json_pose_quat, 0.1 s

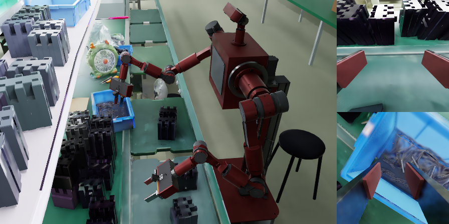R 622 -290 156, 24 23 -94, 67 -74 -1, 39. L 469 420 144, 78 -1 -63, -2 -100 -1, 91. Camera 473 1313 1171, -9 -82 -56, -99 10 0
{"right": {"position": [0.622, -0.290, 0.156], "rotation": [0.064, -0.921, -0.353, -0.155], "gripper": 0.039}, "left": {"position": [0.469, 0.420, 0.144], "rotation": [0.002, -0.903, 0.011, -0.429], "gripper": 0.091}}

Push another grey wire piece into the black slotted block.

{"right": {"position": [0.631, -0.293, 0.131], "rotation": [0.044, -0.910, -0.400, -0.105], "gripper": 0.038}, "left": {"position": [0.468, 0.418, 0.142], "rotation": [0.002, -0.903, 0.012, -0.429]}}
